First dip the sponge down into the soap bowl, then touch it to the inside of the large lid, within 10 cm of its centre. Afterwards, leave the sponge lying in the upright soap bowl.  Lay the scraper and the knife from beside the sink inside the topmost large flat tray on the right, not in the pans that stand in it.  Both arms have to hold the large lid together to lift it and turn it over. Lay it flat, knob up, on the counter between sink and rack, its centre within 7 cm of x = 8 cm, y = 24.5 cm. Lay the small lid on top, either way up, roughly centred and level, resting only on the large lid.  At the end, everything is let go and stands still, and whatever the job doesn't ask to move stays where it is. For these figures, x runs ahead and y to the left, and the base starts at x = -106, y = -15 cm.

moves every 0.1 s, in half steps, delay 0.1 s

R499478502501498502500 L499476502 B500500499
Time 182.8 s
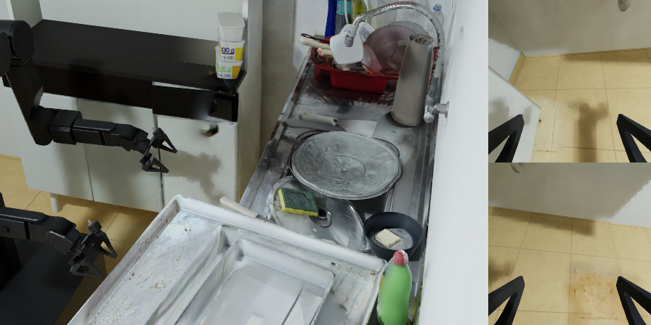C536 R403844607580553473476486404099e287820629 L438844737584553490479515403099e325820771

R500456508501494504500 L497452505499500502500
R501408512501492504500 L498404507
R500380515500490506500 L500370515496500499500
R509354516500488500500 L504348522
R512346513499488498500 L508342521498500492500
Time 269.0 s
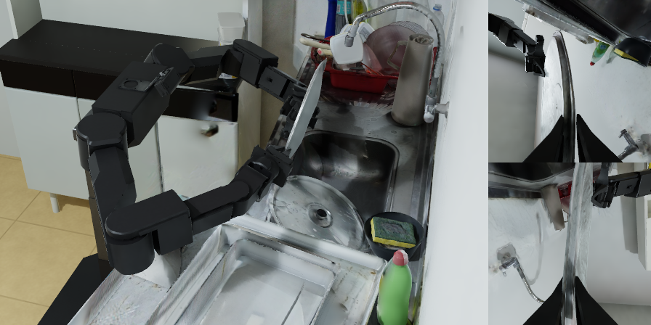C536 R527733597550508586416480551009e440724513 L541754653498494400592538496012e501749763

R492504500492496473491 L512504484486496475490
R494502502492496473491 L513500486486496473490
R499500504492494473491 L516498489486494473490
R503500503492494473491 L518496491488494474490
R510500505492494473491 L521492494488494474490
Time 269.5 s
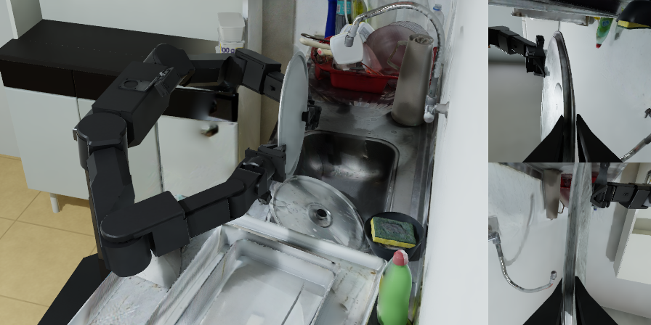C536 R524730596548503588413511548009e439725512 L543752651498484401600509497012e502754760

R515498510492492473491 L527490499486494473490
R520498513493492475491 L530490502486492473490
R525498514495492474491e534526509 L532488503486490475490
R527498515497490474491e539528512 L533484507488490472490
R530498518497490474491 L536482510488490472490
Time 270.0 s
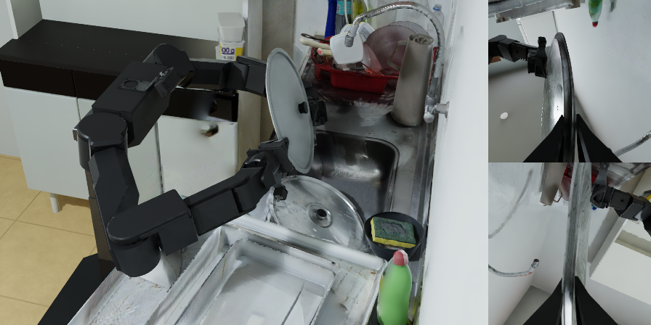C536 R527726598542499591418542539009e443727514 L548748652497475403598479502012e504757757

R533490520497490474491 L537478514488490474490
R536490523497490474491 L538476516488488474490
R541490526496488472491 L542472521488488472490
R542488530496486472491 L541464528491488469490e535308507
R546488537499486473491 L540464538498486465490e526324495
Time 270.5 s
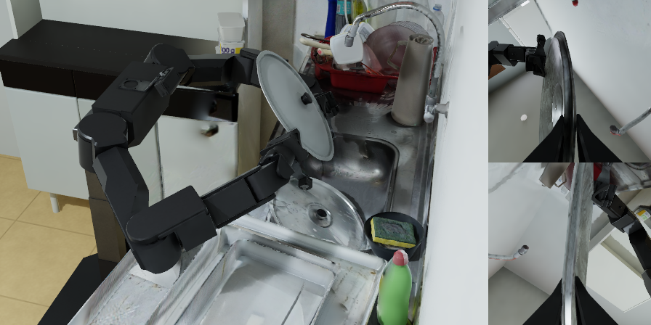C536 R533722601534493594429564530010e452725518 L556743655498466406590458513012e507748757

R544494537488488472491 L542472538498486465490e518364482
R551502541487486468491e574338606 L547474541499484467490
R558504542483486470491e580382610 L550478542498482471490
R560502543486488473491 L550470542497484470490
R565498537492488473491 L552460541497484468490e506446477
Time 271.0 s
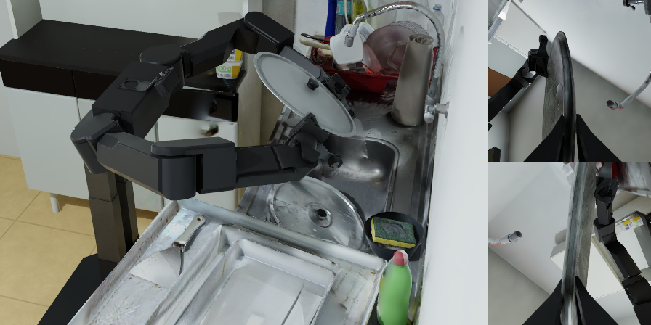C536 R542716610519490598448583519010e465693536 L564735665497463407571434525012e510720754

R567494537494488471491 L553456541497482468490
R570488540493490469491 L552452543496482466490
R550496529495494483491 L537462529498488478490
R549496525497496484491 L535464527498490480490
R550496523499494482491 L532464526498490478490
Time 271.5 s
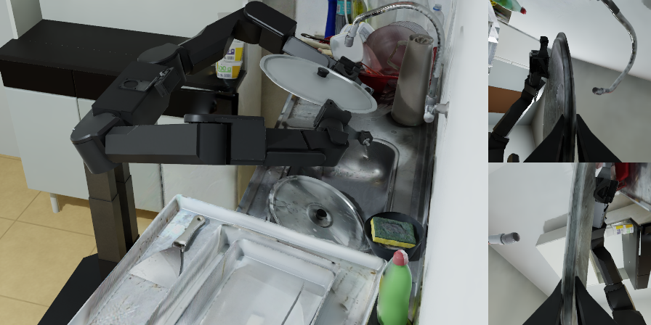C536 R554712618505490599467594511010e479688555 L573727675499462408549419533012e510711752

R554500530499492482491 L535462529498488478490
R539506518499498488491 L524474520498492486490
R534508515500500492491 L521478515499494490490
R532508511502498491491 L520476511499494488490
R534508517502498491491 L521474515499494488490
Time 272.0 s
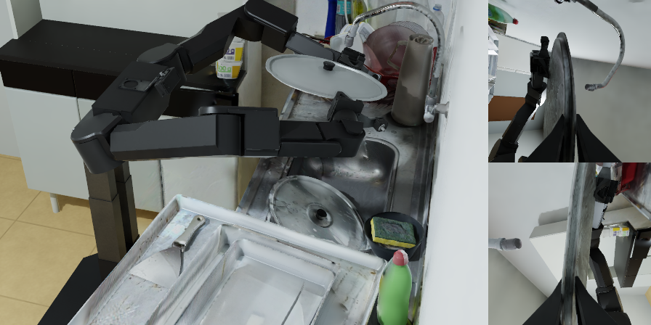C536 R561709623497490600479597509010e486690565 L578722681500461408537414536011e510709751

R531508514500498494491 L517478514499494490490
R526506511500500494491 L513478511499496490490
R524508512500500494491 L512480507498496492490
R523510508 L512482507498496492490
R522512510501500496491 L512482507498498492490
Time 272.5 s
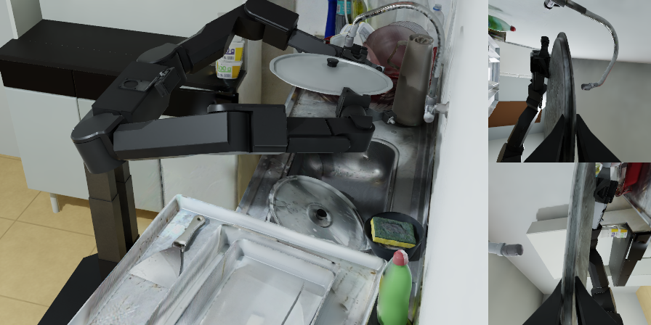C536 R565708626493491599485599508010e491693571 L581720684501462408529412537011e510708750

R524508510501500496491 L512480507498498492490
R519512509 L509482504498498494490
R514512504 L506486500
R511512501 L503486497
R509512502 L503488497
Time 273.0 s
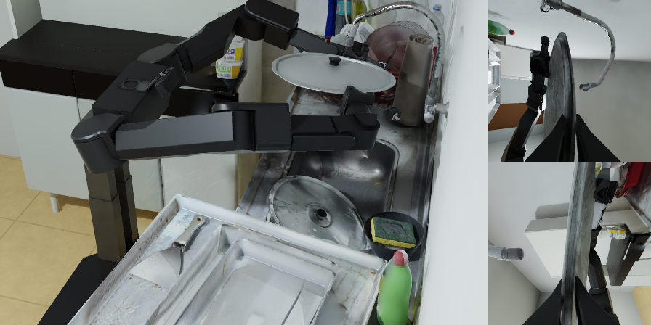C536 R566707627492491599487599508010e493695574 L582719686501462408527411537011e511707749

R511512501 L503488497
R511512501 L503488497
R511512501 L503488497
R511512501 L503488497
R511512501 L503488497499500496524
R511512501 L503486497499500496524
R509512502 L504488499498500499519
R505502490 L506502513
R506492484 L507506519
R506492484 L506506515
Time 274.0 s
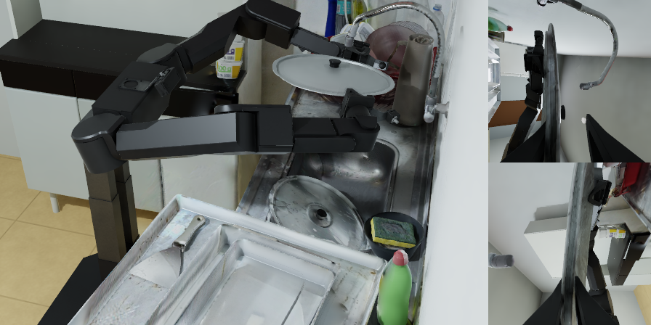C536 R567711629492491599485599508009e494696575 L582716683498461408526411537033e511706748

R504494486 L504506515
R502496491 L508518541
R499496498502502499491 L511528566
R500498500502504499491 L516536579500498500500
L514526556
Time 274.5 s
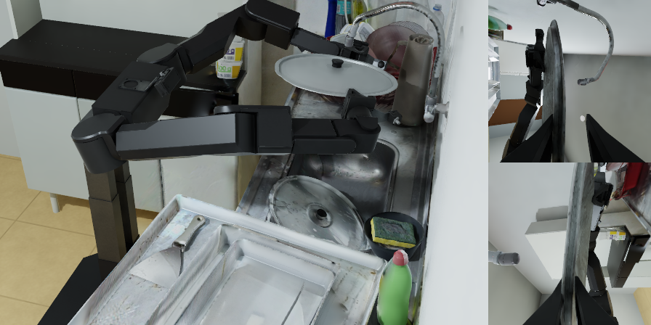C536 R568710627495490599487599509009e493696575 L582720692496460408526411538033e510707750

R495498506 L525502535504488515500
R496496509500502500491 L528478525507486531500
R496496509498504499491 L525462528507486531500
R495494506498504499491 L522458525508484529500
R500496500498506501491 L523466521509484531500e470486527
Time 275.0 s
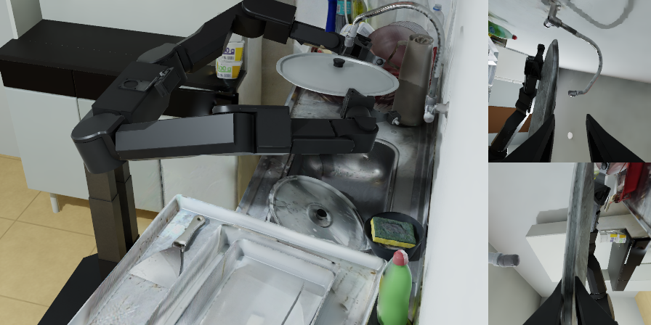C536 R568710628496491599487599509009e493695574 L588718698514466407542417536033e508706752

R501500496500508500491 L518464520506486529500e470492527
R501502498500506500491 L517462516506486527500
R499500498498506501491 L518462511508484529500
R502498499498508501491 L513456509508484527500
R499498498498506499491 L511464509508486529500
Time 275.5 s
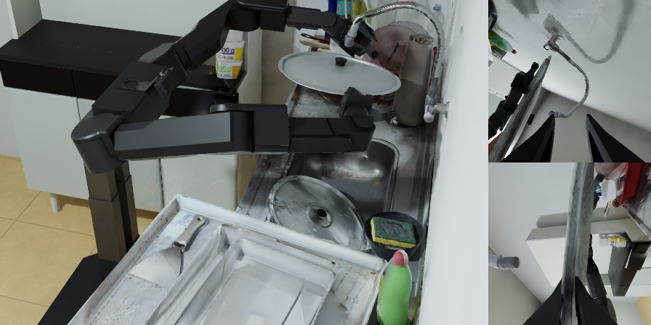C536 R568709628501491600487599509009e491693572 L593712701535482408562431537033e502702756

R499500498499506498491 L510470507511486530500e483494513
R502502499498506501491 L511470503511484530500e487498512
R500502500498506501491 L506456498503486526500
R502498499500506500491 L505472496510486528500
R499498498500506500491 L504464491510486528500
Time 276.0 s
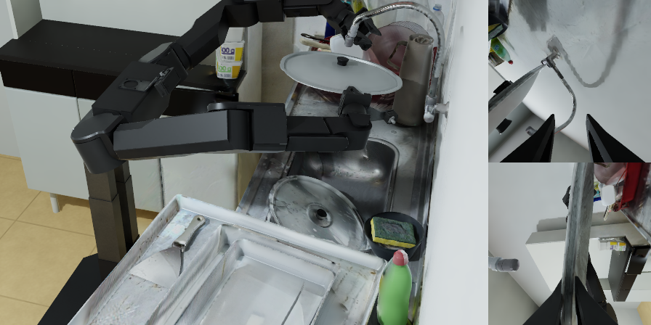C536 R568709629505492600487599509009e490692571 L596707702551505414576451543033e499698758

R501500498498508501491 L501470481515488529500e498488494
R499498498498506499491 L497472468517490529500e504490491
R499498498498506499491 L493464462508490527500
R501500498498506501491 L491476463515490529500
R501502498498506501491 L483472457515492529500
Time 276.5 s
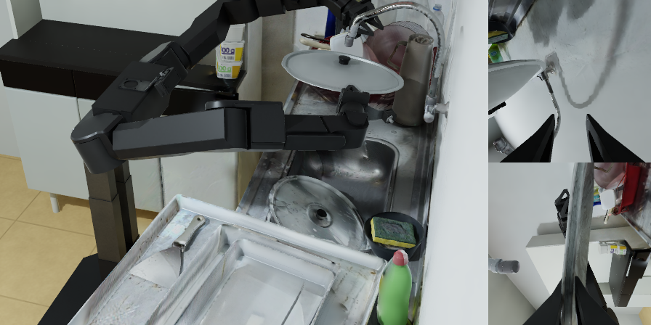C536 R568709630508492599487599509009e489690570 L596702701558528423581470550033e498695757

R501500498499508498491 L479476448517492530525e505476480
R499498498499506498491 L473482443517494530525e505482482
R499500498498506501491 L467474437510496528514
R502500499498508501491 L467482437517496529500
R501498498500506500491 L460472434517496529500
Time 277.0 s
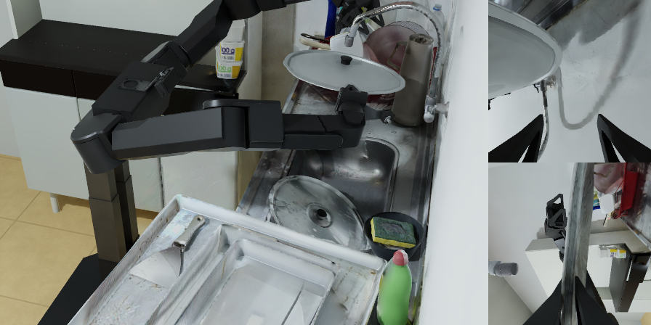C536 R568709631513493599487599509009e488689569 L592698694553555436580492560057e498688752

R501498498499506498491 L461476438518494528500
R501498498499508498491e495488504 L460482439519494530500e506468463
R499498498498506501491 L456484436519494530500e507468460
R500500500496506499491 L450478427514496527500
R501502502498506499491 L448482429518494528500
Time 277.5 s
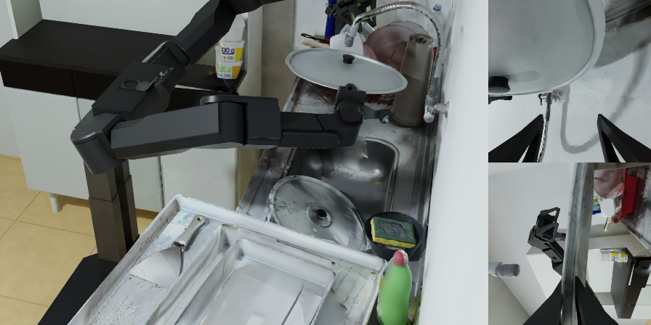C536 R568708631517493598488599510009e486687569 L585695685541575449573506568057e498681745

R499504502 L446476434518496526500
R500502500498504501491 L452484443517496522500
R503500497498506499491 L464490454513496517500
R501498496498506499491 L469492463512498513500
R501500496 L472492468511500509500
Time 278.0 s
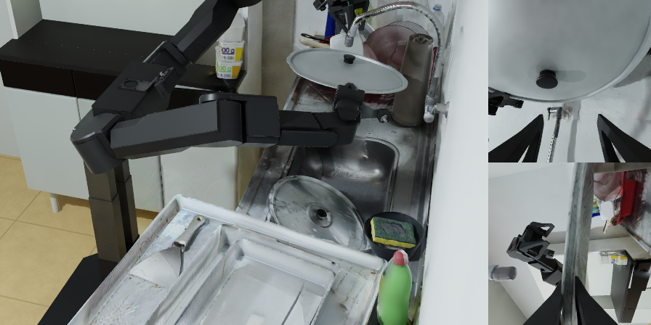C536 R568708632520494598488599509009e486686570 L575692674525588460564515575057e498672734

R502498493 L475492472509500508500
R505500494 L478492475508500506500
R503500495 L481494478507500504500
L481492476506500505500
R499498498499504498491 L479492479506500505500
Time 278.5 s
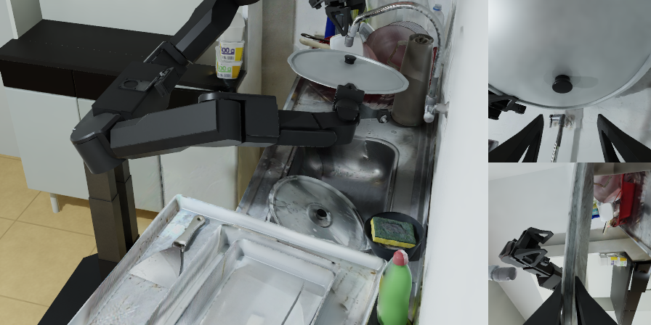C536 R568708631521494598488599509009e485685569 L571691671520591464561517577057e498670730

L481494476507502504500
R497502503 L484494480507502502500e490480478
R501504502 L490496486506502500500
L493494490
R501504502 L494496493
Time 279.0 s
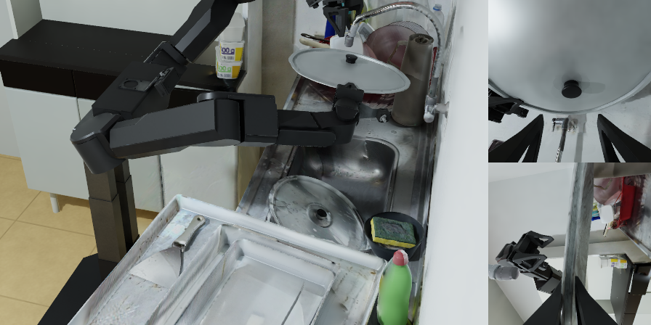C536 R568708631522494597489599509009e485685569 L569691669517592466560518578057e497667728

L493494491
L493492491
L496496493
L499500496
hold
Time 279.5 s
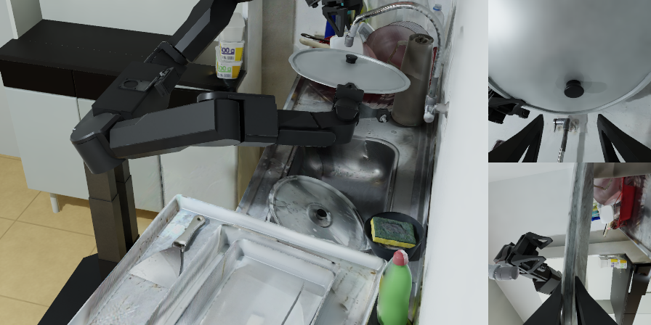C536 R568708631522494597489599509009e485685569 L568690668517593467561517578057e496667727

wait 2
L501510498
L505518494
L511542487
L513564482
L513584482
L515586485
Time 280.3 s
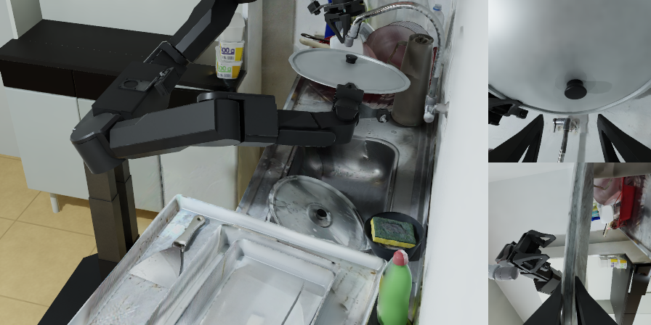C536 R568708631522494597489599509009e485685569 L571697664519592466561517577057e498668726

L512566490
L508548498e522528510
L505530503e516522512
L498518501
L500510506
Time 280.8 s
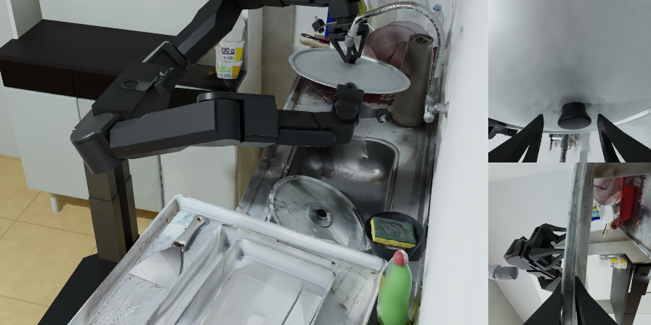C536 R568708631522494597489599509009e485685569 L573706662518593468561515578057e502672726

L500508506
L500508506
L500508506
L500510506500500500460
L501508504500500500460
L500504500500500500460
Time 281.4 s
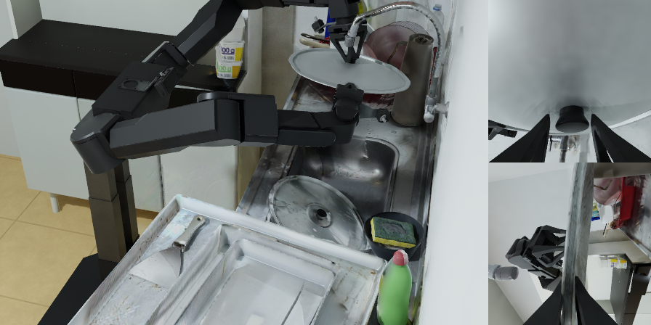C536 R568708631522494597489599509009e485685569 L573706663517593467561516578038e502672727

L499502498500500500468
L499502498500500500468
L499502498500500500468
R500500500500500500535
R500500500500500500535
R500500500501500502528
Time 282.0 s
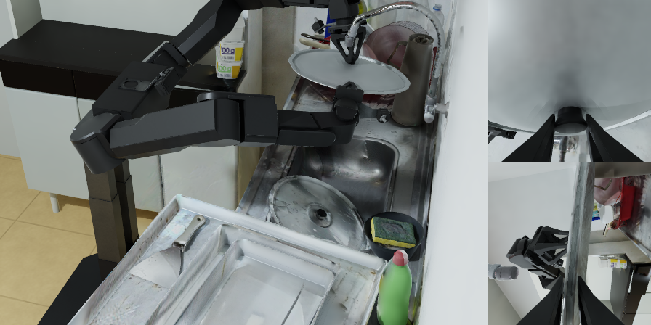C536 R568708631522494597489599509025e485685569 L573708663517593468561516578032e503673727

R500502500501500502508 L501492502
L501490502
L501490502
L501490502
L506490519
L509490537
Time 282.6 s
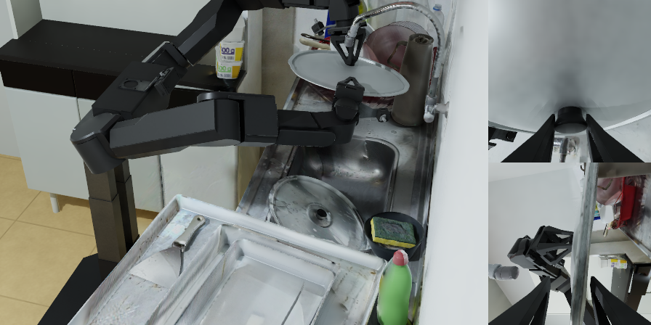C536 R568708631522494597489599509043e485685569 L573708663516593468561516577032e503673727

L517494566
R499500498 L526492584
R497500497 L526492576498494499490
R484504482502500506500 L520512569499492496490
R473508464503500512500 L512532565503494495490
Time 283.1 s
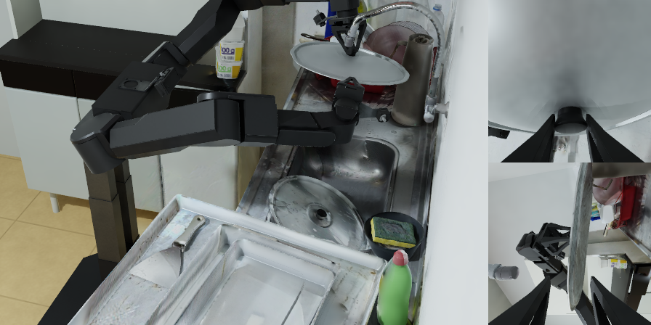C536 R568708631522494597488599509043e484685568 L575707676517593467562516577032e501676734

R469504459503500512500 L505540561
R467500457503500512500 L498552551505498496490
R460504462504498513500e466498447 L498560542507498494490
R458510454504500513500e462502440 L487568543508500498490e494544552
R472504467502500508500 L492546531e498538538
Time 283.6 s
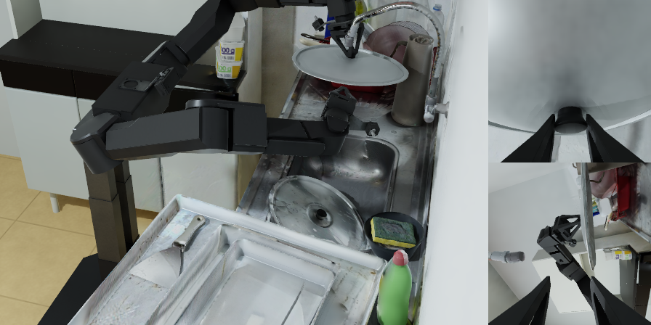C536 R560710620524492597477596513043e478684558 L577718691526593473559507580032e498682745

R471508473501498510500 L490552524498502501490
R463506471501496512500 L494558529503502497490
R458504454504500513500 L491568540505500496490
R472500462504502507500e468510453 L495556535
R470506469503500510500e470514454 L492562531505500503490e498540530
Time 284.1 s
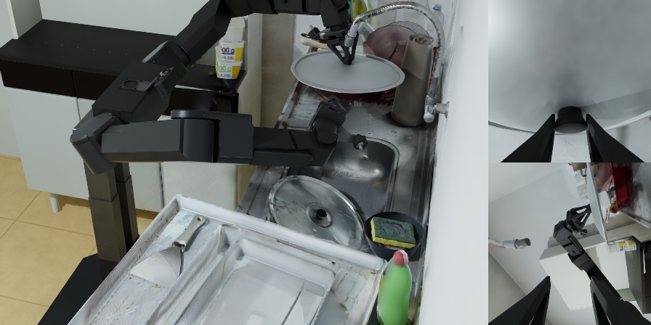C536 R553711611525493597467593515043e471684548 L577728700529592473558506581032e496690755

R463506467505498511500 L495564535508500498490e497546534
R460516455504498515500 L491572540503500497490
R472510468503500510500 L492550529
R475506470503500510500e472512467 L491550526502500499490
R465504464503498512500e462512461 L494560531505500496490
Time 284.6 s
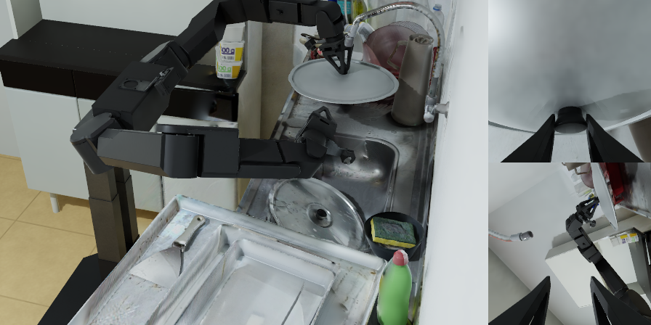C536 R546714604524493597457588517043e464686539 L577739708534591476558500582032e494698762

R460504449505500511500 L490578545506500498490
R474508466502500508500 L492562536e493542525
R471506473500500508500 L495560526e499540517
R464506469501498512500 L501560518500502500490
R457506452504500513500 L503568530
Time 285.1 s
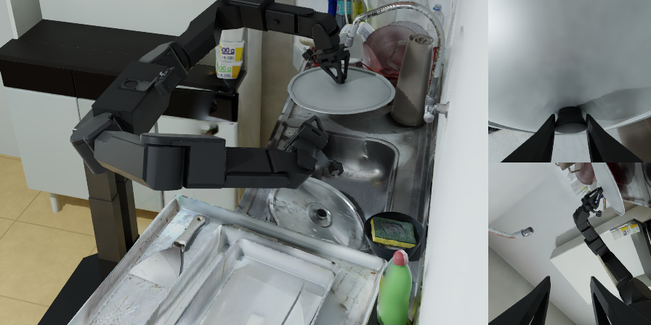C536 R538715596524492597449584520043e457688533 L577753716536591478558497582032e492705766

R475504463502502508500 L498552528
R472504468502500508500e468510476 L501560527
R465504466503498512500e464510475 L508568527
R461504451505502511500 L508580541503496503490e506536507
R474502466502502506500 L505560540503494503490e502532508
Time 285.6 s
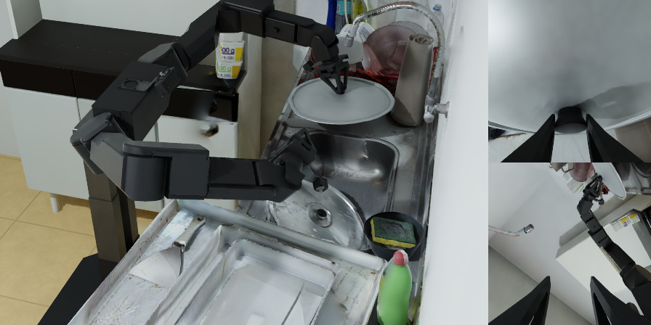C536 R532717586526491596441577523043e449689528 L577764719537590477559496580032e492709768

R480500483499500504500 L503552526501494504490
R483506490 L509536510
R483504486501498504500 L505544509
R485504485 L501546510
R490504486 L501540512
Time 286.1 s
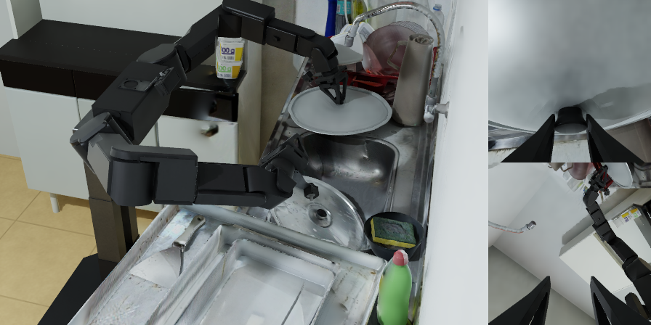C536 R528717582526491596438574524043e444690525 L578774723537590478558496582032e493713768

R491502490 L499536513
R494500493 L498540513504498505490
R495500497 L498542515504498505490
R495502497 L496544516504498507490
R496502499 L496546516504496507490
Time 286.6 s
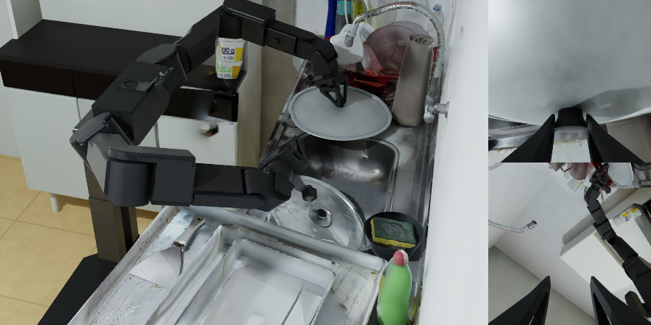C536 R527717580527490596437574525043e443689525 L579776722538589476559496581033e493714768

R496502499 L497548518506496507490
R496500499 L495548518507496508490
L495542518505496509490e506516498
L495536518504496507490e504516501
L495536518504496507490
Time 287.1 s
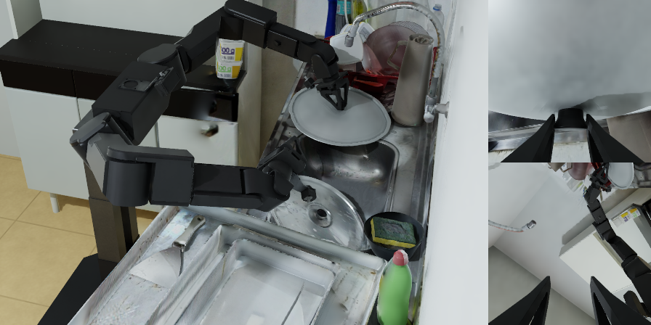C536 R527717580527491596438574524043e443689525 L580778721538589476559496581033e494715768

L494534521506496507490
L494534521506496507490
L492532521506496507490
L493530519504496507490
L493528519504496507490
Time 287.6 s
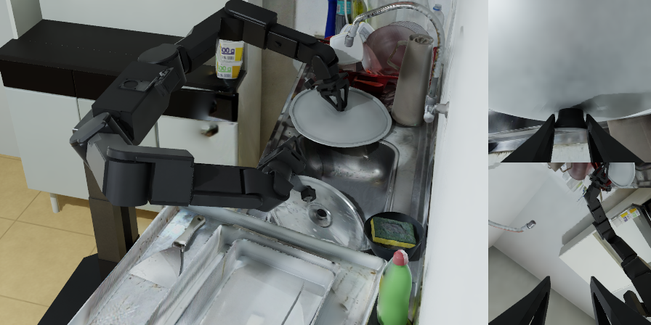C536 R527717580526491596437574524043e443689525 L580779721538589476559496580032e495716768

L493526519504496507490
L495526518504496507490
L495526518504496507490
L495518518504496505490
L495512518504496505490
L495500518504496505490
L494486516504496505490
L498474515
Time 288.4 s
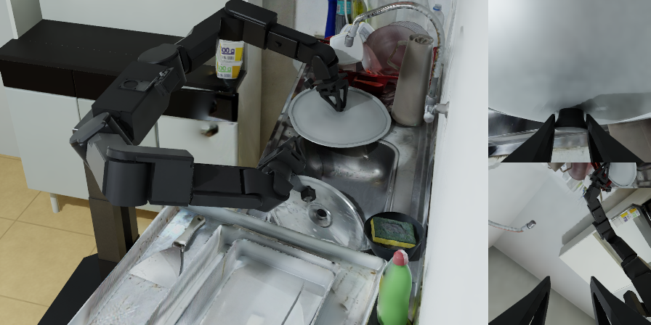C536 R527717580527491596437574524043e443689525 L578779722536591478559496580032e495715768

L501464512
L503456503
L503452495
L502446485494500495490
L500444477494502495490
